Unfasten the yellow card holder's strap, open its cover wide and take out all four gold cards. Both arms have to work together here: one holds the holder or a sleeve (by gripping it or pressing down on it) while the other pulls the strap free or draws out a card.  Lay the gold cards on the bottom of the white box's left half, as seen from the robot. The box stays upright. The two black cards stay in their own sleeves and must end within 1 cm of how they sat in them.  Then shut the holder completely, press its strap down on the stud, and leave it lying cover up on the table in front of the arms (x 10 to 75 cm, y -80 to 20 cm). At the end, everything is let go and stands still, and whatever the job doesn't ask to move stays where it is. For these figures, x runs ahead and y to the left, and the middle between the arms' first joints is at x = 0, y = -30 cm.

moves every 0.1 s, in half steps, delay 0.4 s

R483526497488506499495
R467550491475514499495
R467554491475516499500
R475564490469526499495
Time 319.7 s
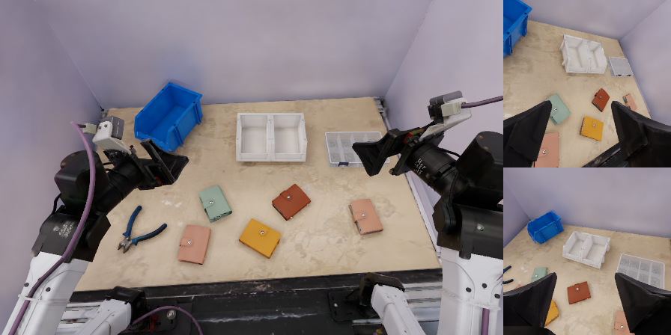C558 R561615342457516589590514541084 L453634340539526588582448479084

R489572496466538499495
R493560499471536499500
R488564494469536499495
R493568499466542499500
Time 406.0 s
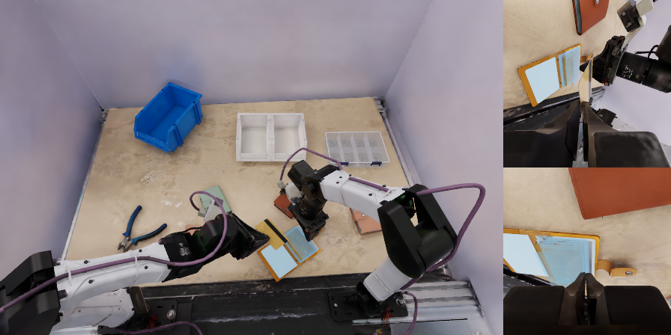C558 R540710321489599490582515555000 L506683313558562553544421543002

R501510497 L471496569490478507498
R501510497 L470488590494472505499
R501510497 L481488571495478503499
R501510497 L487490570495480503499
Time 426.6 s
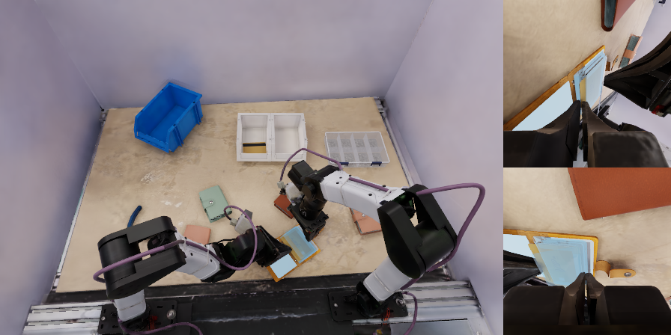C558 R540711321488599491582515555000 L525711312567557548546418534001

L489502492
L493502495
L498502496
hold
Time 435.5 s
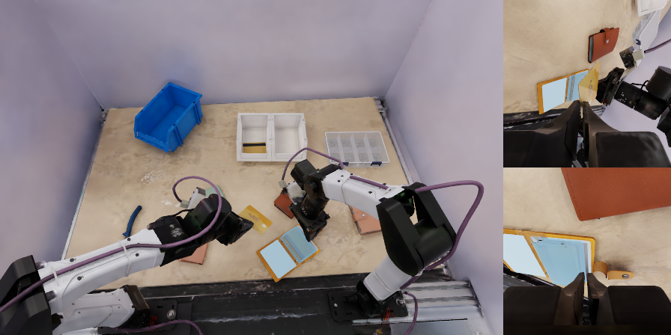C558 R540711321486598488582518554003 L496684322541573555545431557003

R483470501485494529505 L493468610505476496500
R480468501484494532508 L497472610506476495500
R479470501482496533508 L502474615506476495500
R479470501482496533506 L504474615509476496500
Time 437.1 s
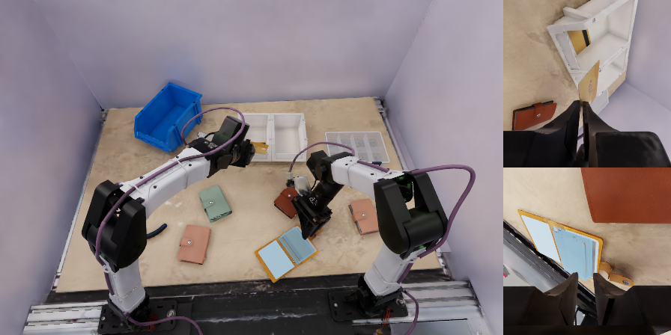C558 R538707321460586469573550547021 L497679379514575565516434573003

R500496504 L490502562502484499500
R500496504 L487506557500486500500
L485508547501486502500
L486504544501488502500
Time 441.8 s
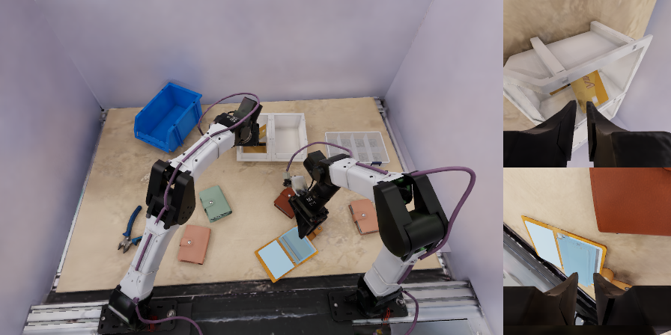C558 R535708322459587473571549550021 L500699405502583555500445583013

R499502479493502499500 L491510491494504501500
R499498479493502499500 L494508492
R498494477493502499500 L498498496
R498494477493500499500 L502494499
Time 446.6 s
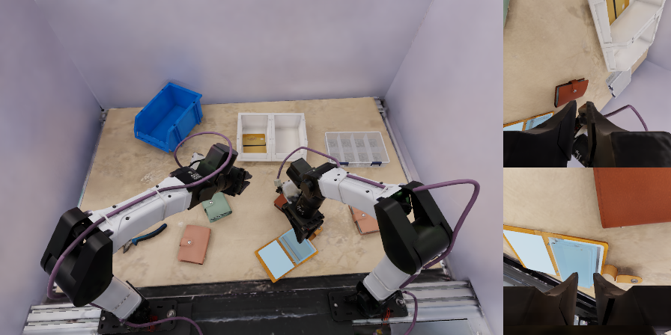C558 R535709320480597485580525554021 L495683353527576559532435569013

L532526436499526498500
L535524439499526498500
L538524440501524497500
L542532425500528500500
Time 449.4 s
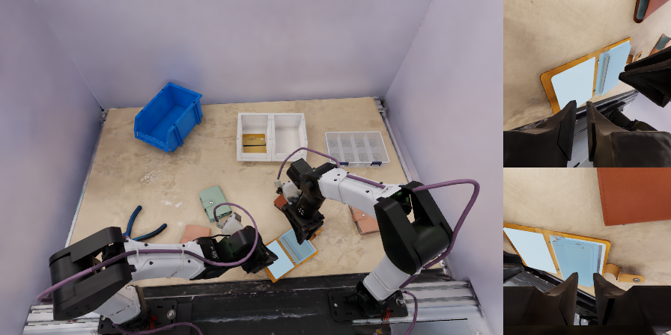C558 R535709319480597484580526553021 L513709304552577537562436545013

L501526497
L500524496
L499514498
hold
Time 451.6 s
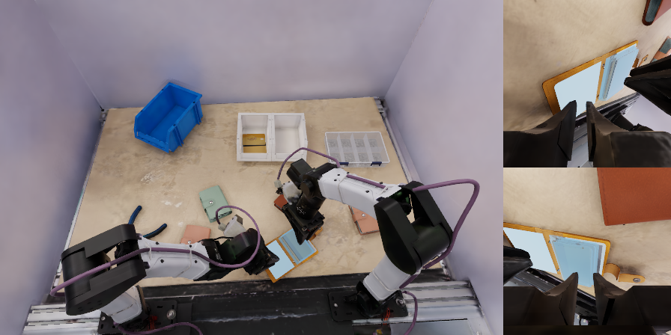C558 R535710319480597484580526553021 L515712305552577538561436546012

R499506503 L491512495
R499506503 L491512495
R497506504 L491512495
R499506503 L491512495
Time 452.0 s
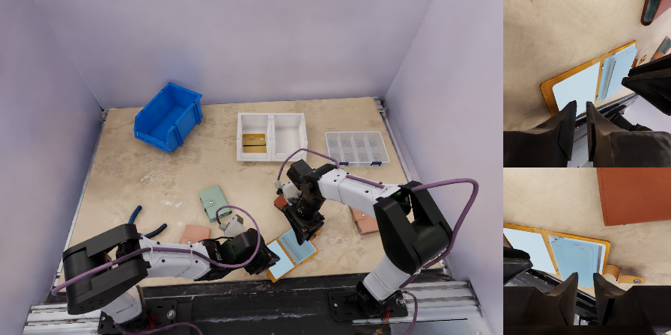C558 R535710319480597484580526553021 L515712305552576538561435546012

R500504500 L491512495
R500504500 L491512495
L491510495
L491510495
L491510495
L491510495
L491510495
L493510495
L493508495
L494508496
L494508496
L494508496
L496508495
L494508496
L494508496
L494508496
L495508494
L495508494
R497502499 L494508496
R494502496 L494508496
R493502495 L494508496
R490502494 L495508494
R490502494 L494508496
R490502494 L494508496
R490496494495500504500 L494508496
R490492494494500510500 L494508496
R488486493488500517500 L494508496
R488480493484500521500 L494508496
R484474490480498527500 L495508494
R482468491481496529500 L496508495
R482470491485496525500 L494508496
R483470493491496518500 L494508496
R483472493493496514500 L494508496
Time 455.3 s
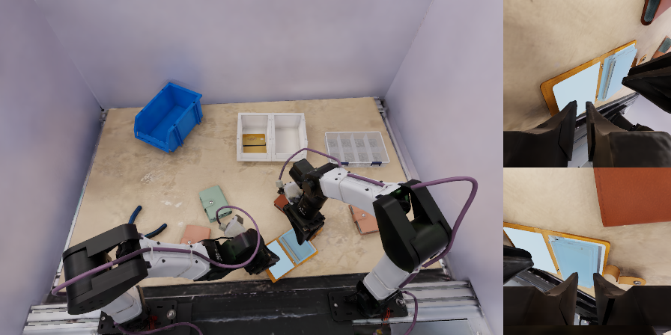C558 R535710319476595481580531551021 L515712305552576538561435546012

R483472493494496512500 L494508496
R484474494495498509500 L494508496
R484474494495498509500 L496508495
R488476497497498508500 L495508494
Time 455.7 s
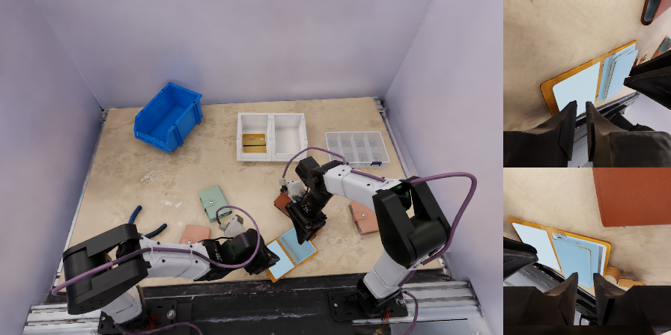C558 R535710319469592476578539549021 L515712305552576538561435546012

R490480498498498505500 L496508495
R495488498 L494508496
R498492501 L494508496
L494508496
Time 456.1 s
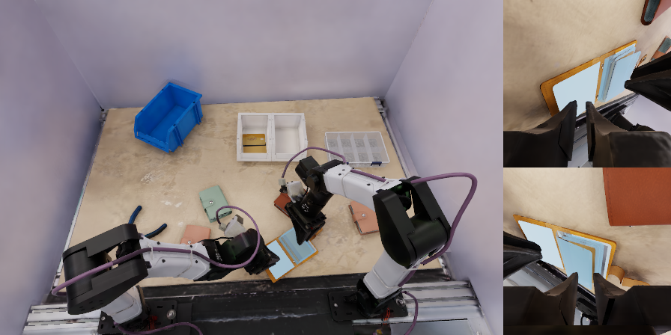C558 R534708318466591474576542549022 L515712305552576538561435546012

L494508496
L494508496
L496508495
L495508494
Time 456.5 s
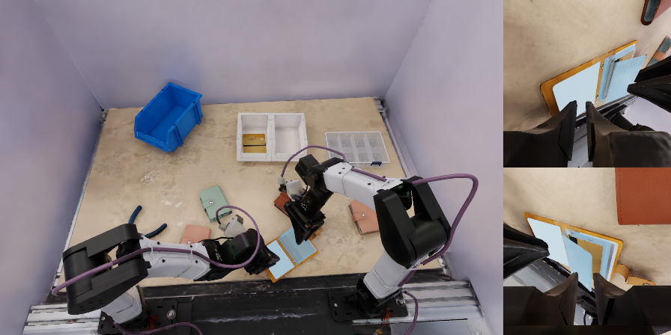C558 R533707318465589472575545548022 L515712305552576538561435546012

R493488499498500505500 L494508496
R485478492494500512500 L494508496
R474468483494500512500 L490490494
R464462475494500512500 L489474490
R455466466496502506500 L475460481496502506500
R449470462495504504500 L463448473495502509500
R446484461495508503500 L459438469495500507500
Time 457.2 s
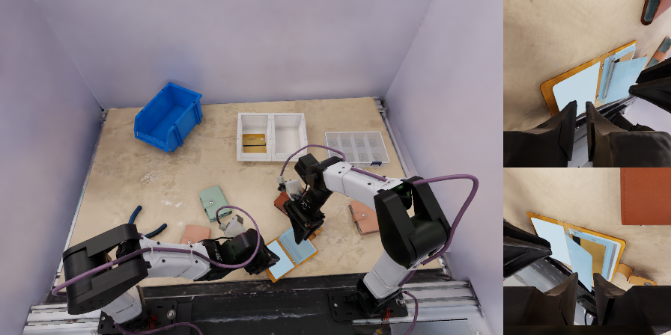C558 R532705318463589471574546549022 L515712305553576538561435546012

R447496463494510501500 L462428467495500503500
R448512470496512502500 L487428482499498494500
R449524471496512502500 L506438495503498488500
R465524481498512501500 L522450505504496485500
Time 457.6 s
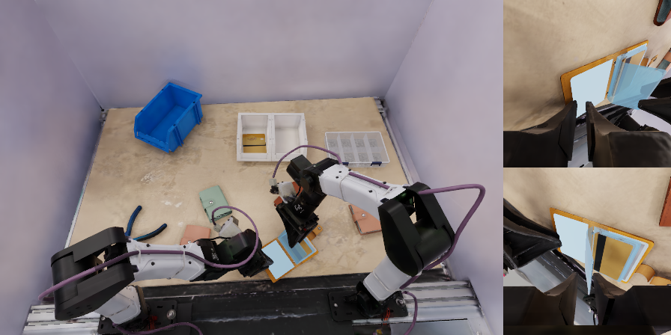C558 R526701313462587470570549552022 L509712301546582535567443548011

R480520490496512502500 L531450509506496480500
R512504512500512496500 L537446513507496477500
R539492526504510489500 L541444516508496476500
R566494540510510480490 L541446516508496476500
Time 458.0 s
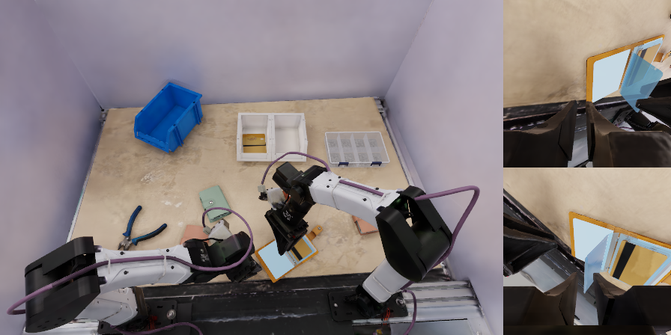C558 R519701308462587469570549552022 L501709297539587531572450548011

R581498550518506473490 L538450515508496479500
R569502542517502476492 L531462514506496484500
R566514537518500473495 L521474512504498489500
R560522533517500474495 L511490508
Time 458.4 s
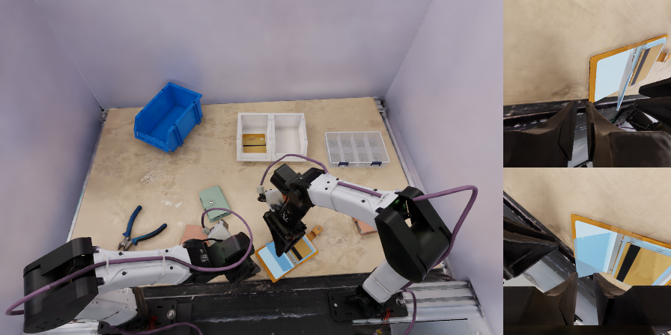C558 R519701308462588470572548550021 L501708296539587531572450548011

R557524535518500473500
R549522528514500478500
R544524523513500481494 L496504502
R537526518511502481494 L496504500
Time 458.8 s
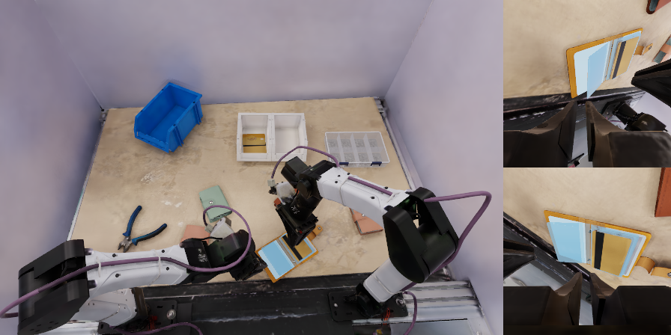C558 R528701313470593477577538551008 L506703298546582534567443548011

R536528514509502482500 L497504499
R533532513509502482500 L497504499
R533534513508502485500
R532534511508502485500 L497502499
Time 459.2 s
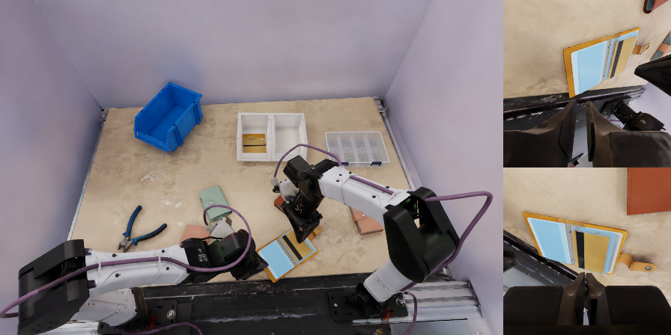C558 R532703317477596483579528554000 L506702298547582534566442548011

R530536512508504485500 L497502499
R527532509507504486500 L496502497
R524528508506504488500 L497502499
R520524506502504490500 L498502496
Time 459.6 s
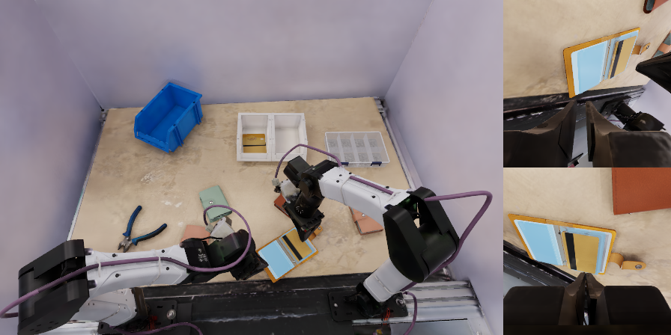C558 R534704318482597486580523556000 L506702298547582534566442548011

R520524504501504493500
R519522502501504493500
R518522500501504493500
R516518501501504493500
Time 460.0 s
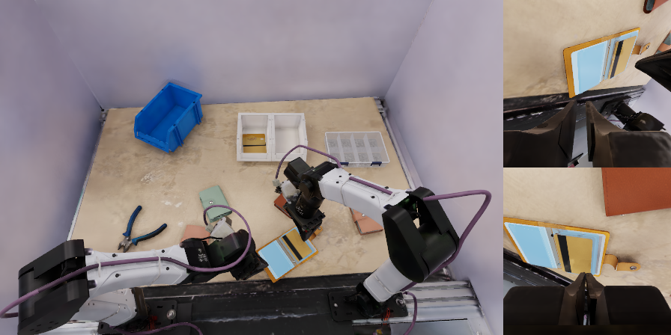C558 R536705319484598488580519556000 L506702298547582534566442548011

R510512502
R504508503
R503506501
R501504497
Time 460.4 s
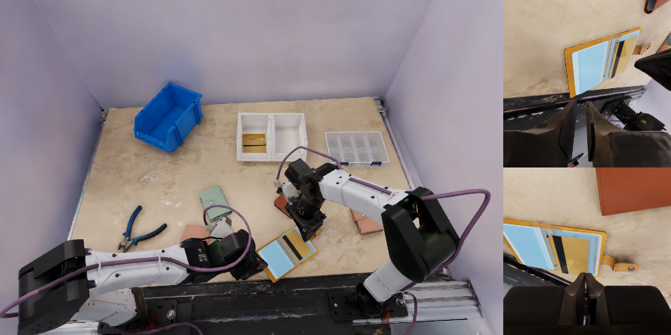C558 R537707319486598489581518556000 L506703298546582534566443548011

hold
hold
hold
hold
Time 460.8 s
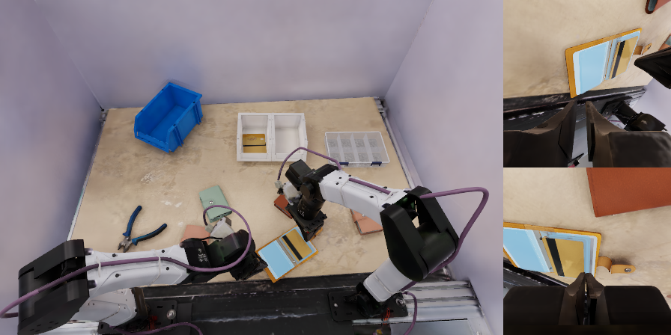C558 R538708320487599490581516556000 L506703298546582534567443548011

R500506500 L523504520
R502514499 L547506537497502504500
R503516501 L553508541
R501516502 L557516546495504504500
R498512505 L547520537495504504500
R496510506 L546520536495506504500
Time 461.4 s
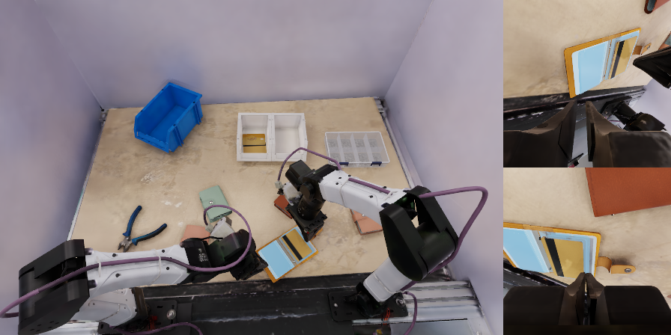C558 R538709320488599490581516556000 L507702299546582534567443548011

R497508504 L539522530495506504500
R499508503 L529522524495504504500
R499510503 L521524516495504504500
R500510500 L517526512495504504500
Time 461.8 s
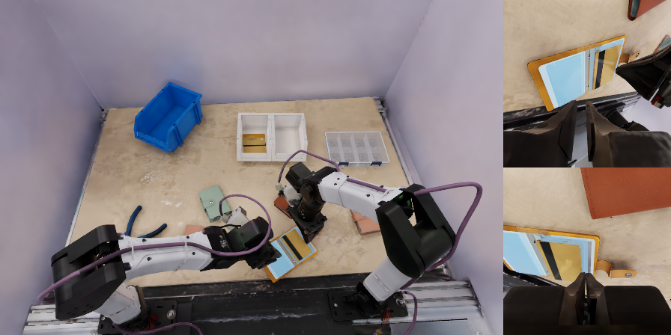C558 R539711319488599489582516555000 L517703306545583533567444549011

R500510500 L511522508495504504500
R500510500 L509522509
R500510500 L507522510
R500510500 L507524510
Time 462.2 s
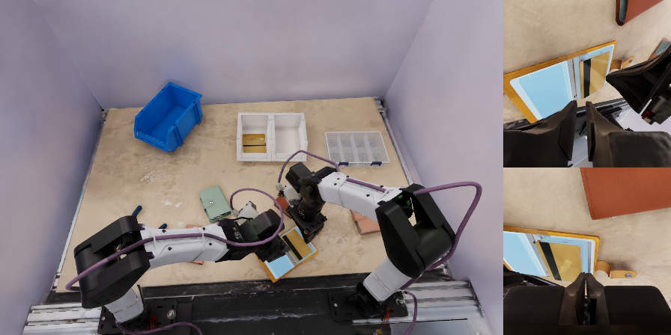C558 R539711319488599489582516555000 L522705310545583532568445548011

R500510500 L509526509
R500508500 L509522509
R500508500 L508516507
R500508500 L507510505
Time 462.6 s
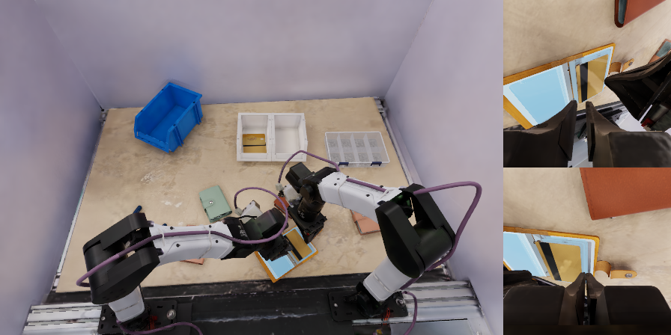C558 R539711319488599489582516555000 L524706311544584531569446548011

R500508500 L505506506
R500508500 L505506506
R500508500 L505506506
R500508500 L504506503
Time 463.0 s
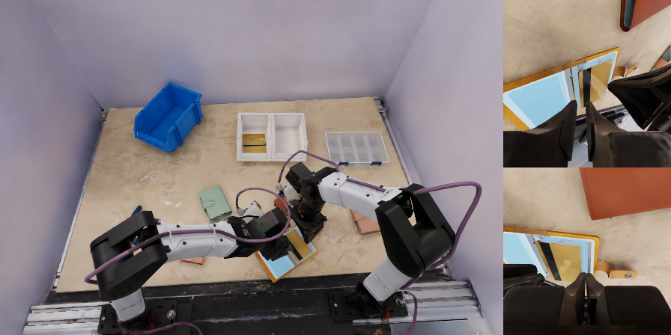C558 R539711319488599489582516555000 L525709311543585531570448549011

R500508500
R500508500
R500508500
R500508500
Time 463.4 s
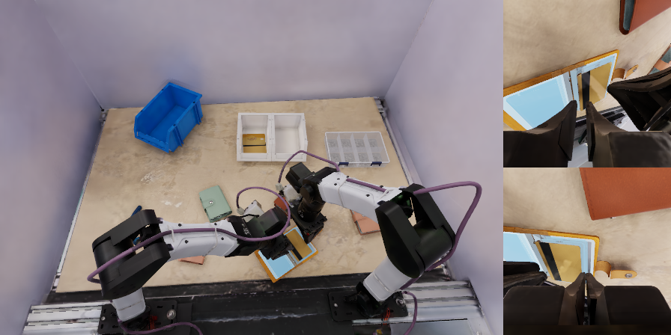C558 R539711319488599489582516555000 L525710312543585530570447549011

R500508500
R500508500
R500508500
R500508500
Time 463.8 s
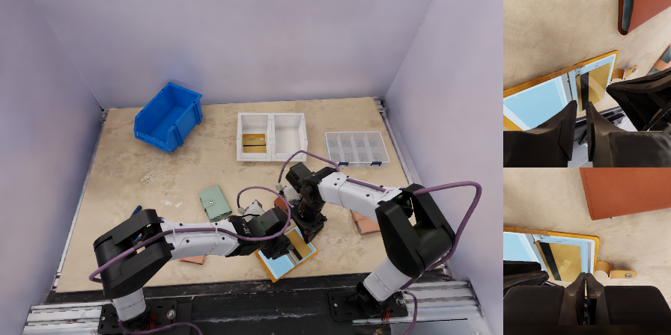C558 R539711319488599489582516555000 L525710312544585530570447548011

R500508500
R500508500 L500504500499500503500
R500508500 L500508500498500505500
R500508500 L500508500
R500508500 L499508498
R500508500 L494508496
R500508500 L493506495
R500508500 L496506495
R500508500 L496506495
R500508500 L496504495
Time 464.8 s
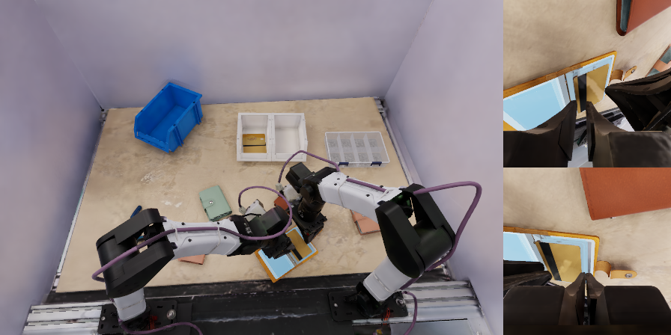C558 R539711319488599489582516555000 L526710313543585530570447548011

R500508500 L496504497
R500508500
R500508500
R500508500
R500508500
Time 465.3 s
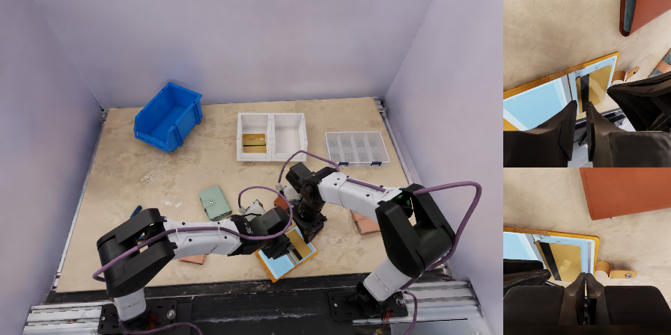C558 R539711319488599489582516555000 L526710312542586530571448549011

R500508500
R500508500
R500508500
R500508500 L502500499499500498495
R500508500 L502500499499500498495
R500508500 L500500500
R500508500
R500508500
